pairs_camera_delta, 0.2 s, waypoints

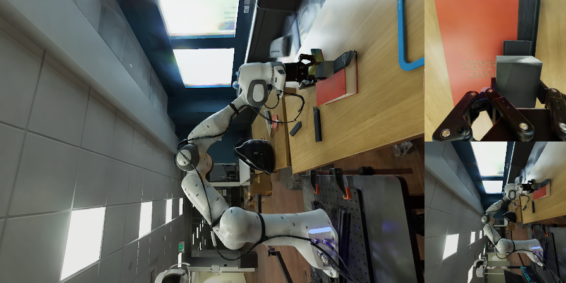R 454 -289 842, 100 -2 -5, -2 -100 0, 58. Camera 516, -100 1 4

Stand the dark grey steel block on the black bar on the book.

position x=+2 y=-4 z=+1 rotation rx=+0.0 ry=-0.1 rz=+0.0 grip=-40
